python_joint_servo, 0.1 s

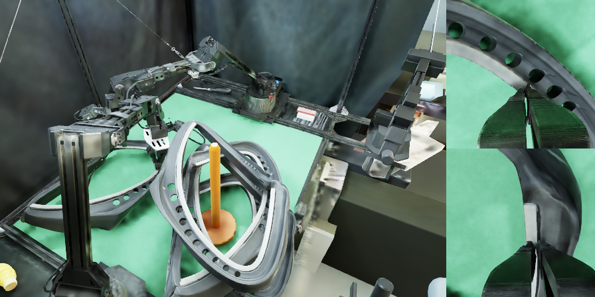R joints -31 47 -46 1 77 23, 295 47 82, 10 17 -98, 60 -80 -7, 0. L joints 21 29 -8 -2 80 55, 144 66 59, -10 17 -98, -81 56 19, 0. Camera -335 523 723, 34 -65 -68, -89 -47 1
right.servo_j([-0.543, 0.818, -0.808, 0.017, 1.345, 0.400])
right.gripper.move(0.000)
left.servo_j([0.359, 0.503, -0.137, -0.042, 1.395, 0.961])
left.gripper.move(0.000)

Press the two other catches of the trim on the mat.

right.servo_j([-0.539, 0.837, -0.823, 0.016, 1.359, 0.399])
right.gripper.move(0.001)
left.servo_j([0.358, 0.527, -0.124, -0.042, 1.374, 0.962])
